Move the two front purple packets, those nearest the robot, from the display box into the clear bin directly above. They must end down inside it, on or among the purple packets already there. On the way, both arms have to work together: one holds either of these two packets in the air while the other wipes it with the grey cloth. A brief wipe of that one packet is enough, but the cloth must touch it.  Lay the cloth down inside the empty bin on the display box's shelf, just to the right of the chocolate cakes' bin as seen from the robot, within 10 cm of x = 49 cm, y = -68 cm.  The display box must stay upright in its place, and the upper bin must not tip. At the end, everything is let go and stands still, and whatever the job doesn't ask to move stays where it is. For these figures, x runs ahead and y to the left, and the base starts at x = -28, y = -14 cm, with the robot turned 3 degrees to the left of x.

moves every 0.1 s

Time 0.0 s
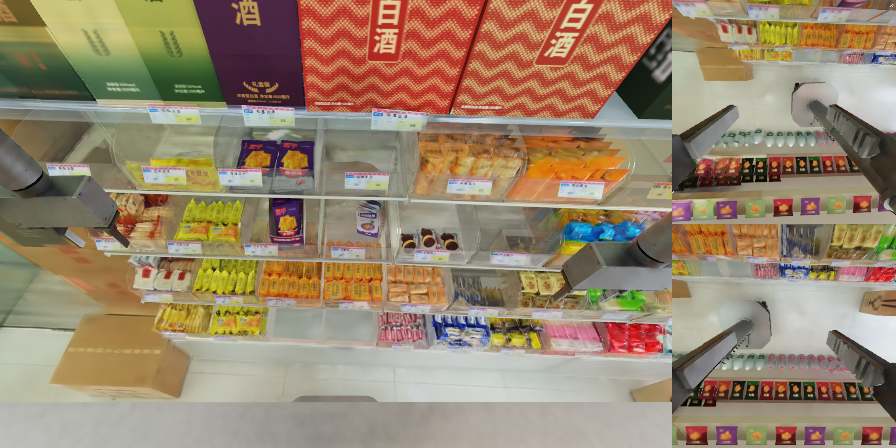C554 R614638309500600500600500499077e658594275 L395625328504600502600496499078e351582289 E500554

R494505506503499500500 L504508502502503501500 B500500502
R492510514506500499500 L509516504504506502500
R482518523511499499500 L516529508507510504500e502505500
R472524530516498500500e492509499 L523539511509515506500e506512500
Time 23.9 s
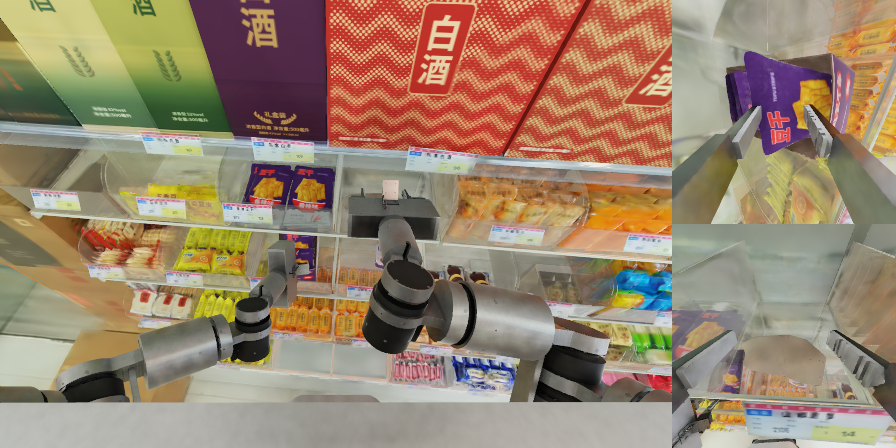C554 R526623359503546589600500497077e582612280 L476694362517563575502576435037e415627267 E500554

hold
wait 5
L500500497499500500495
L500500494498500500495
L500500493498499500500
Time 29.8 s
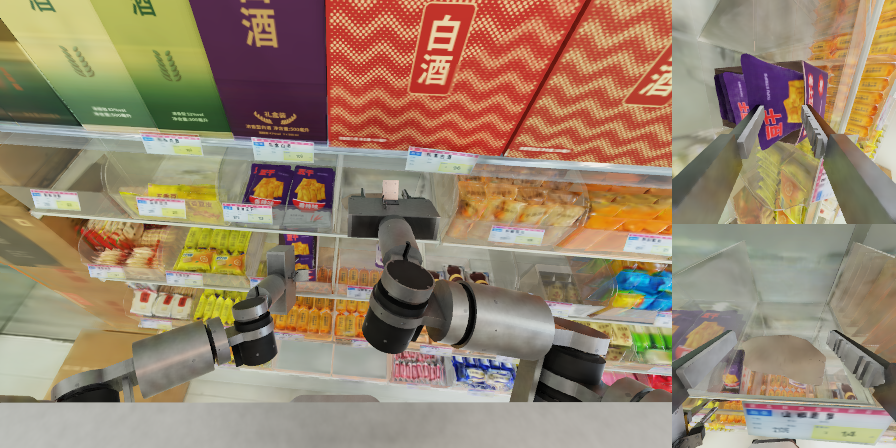C554 R526623359503546589600500497077e582612280 L476693355516571569501569428033e414628264 E500554

hold
hold
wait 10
L499497500500501499500
L499495500500501498500
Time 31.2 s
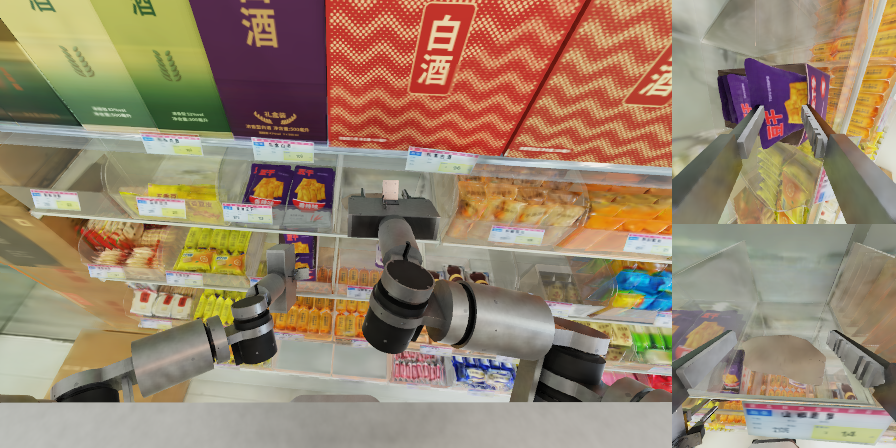C554 R526623359503546589600500497077e582612280 L476692355518570569502570428033e414628265 E500554

L499499505503501499508
L499503511505500500508
L499503509504500501500
L500504507501501500500
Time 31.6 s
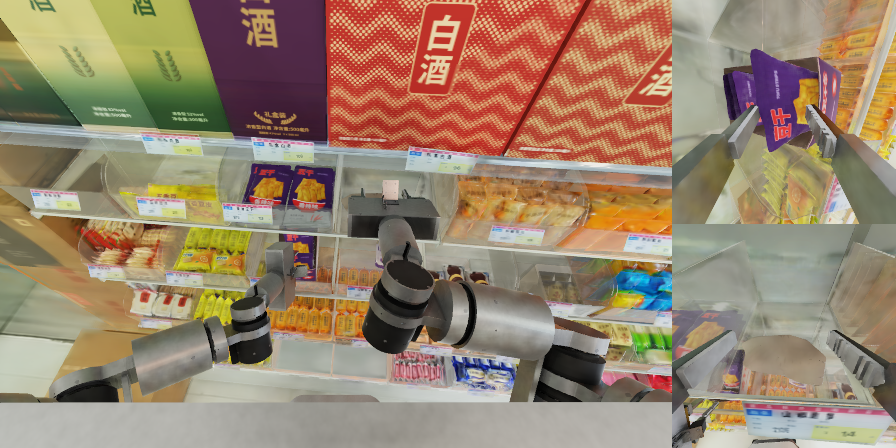C554 R526623360503546589600500497077e582612280 L475693359518567572502573432041e413628265 E500554

L501506507499500500500
L500507507498500500500
L500504504
L500505503498500500500
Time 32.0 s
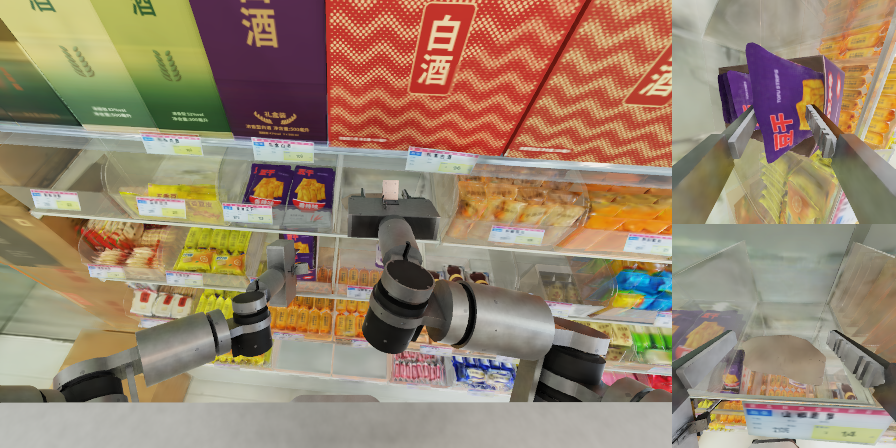C554 R526623359503546589600500497077e582612280 L475695361519569570502571430041e415626268 E500554

L500507503497500500500
L500505503497500500500
L500502499
L501499496498500500500
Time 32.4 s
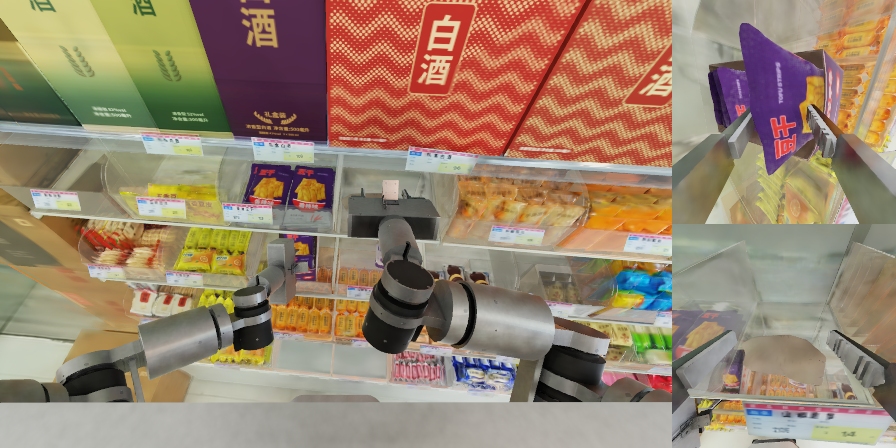C554 R526623359503546589600500497077e582612280 L475696362519571568502569427041e415625270 E500554

L500500496
L500500496499500500491
L500500496498500500491
L499500497
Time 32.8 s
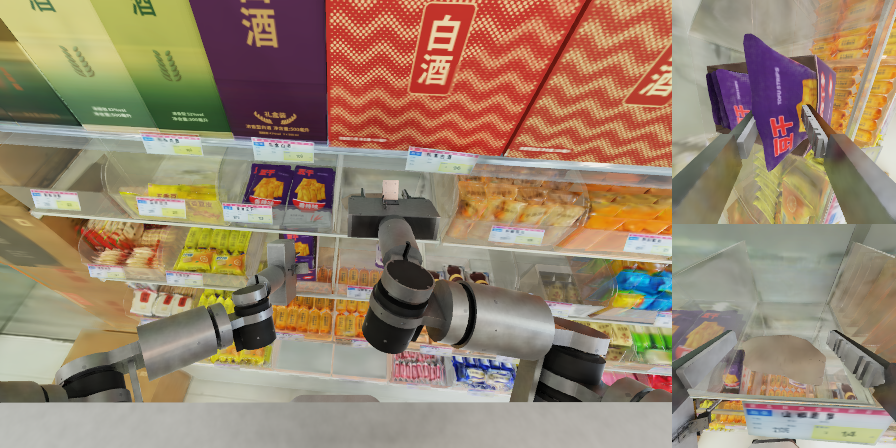C554 R526623359503546589600500497077e582612280 L476696360519573566503567426033e415626269 E500554

L500501497
L500502496499500500500
L500501497
L500501498
